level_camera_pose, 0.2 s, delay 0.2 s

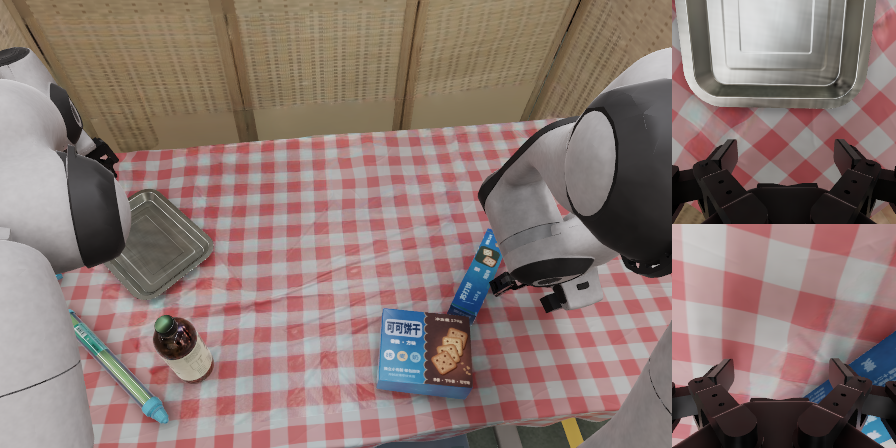R 362 818 441, -6 98 20, -96 0 -29, 85. L -516 773 644, 0 100 0, -67 0 -75, 85. Camera 837, 0 81 58, 100 -1 0
R590705360494598520404500471085 L371693411500600500433500425085

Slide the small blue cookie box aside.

R591705361495598520404501472085
